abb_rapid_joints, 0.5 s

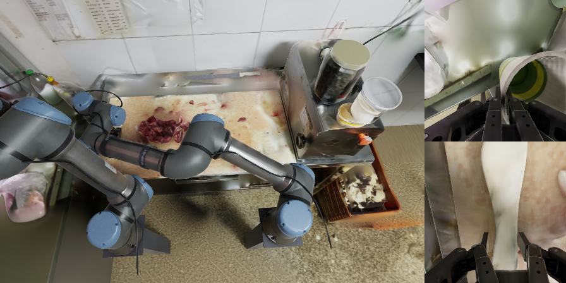R joints -22 -155 -32 -83 90 72, 452 427 34, 0 -1 -100, -9 -100 1, 45. L joints -33 -114 -85 -70 83 -9, 492 783 166, 12 -6 -99, 90 -41 13, 8. Camera -125 -44 1058, 46 -2 -89, -5 -100 -1
T_ROB_R: MoveAbsJ [-22.4,-154.6,-32.1,-83.2,90.0,71.9], vmax, fine, tool0;
T_ROB_R: g_MoveTo 45.0;
T_ROB_L: MoveAbsJ [-33.2,-114.0,-84.6,-70.3,82.9,-9.2], vmax, fine, tool0;
T_ROB_L: g_MoveTo 8.2;

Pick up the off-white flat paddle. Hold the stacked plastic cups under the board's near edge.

T_ROB_R: MoveAbsJ [-23.3,-155.2,-27.0,-87.7,90.1,71.0], vmax, fine, tool0;
T_ROB_R: g_MoveTo 5.2;
T_ROB_L: MoveAbsJ [-33.1,-113.0,-82.3,-73.4,83.0,-9.2], vmax, fine, tool0;
T_ROB_L: g_MoveTo 0.0;
